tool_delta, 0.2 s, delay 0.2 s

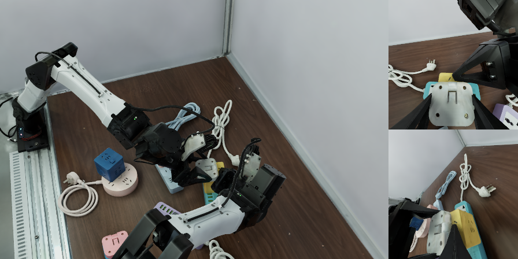R 78 792 593, -31 39 87, 77 63 -1, 0. L 32 790 601, 81 58 9, 12 0 -99, 64. Camera 896, 0 73 69, 100 0 0

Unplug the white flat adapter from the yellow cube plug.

R473515508497494508500 L560505476494518489459
